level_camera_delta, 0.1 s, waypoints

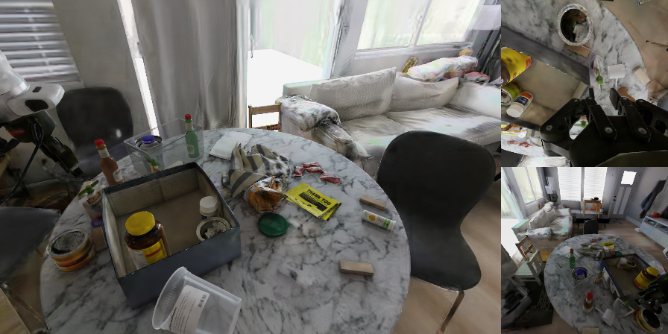R -436 353 491, 12 98 18, -84 1 54, 34. Camera 551, 0 57 82, 100 0 0

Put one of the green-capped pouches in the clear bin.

R496505505500501501499
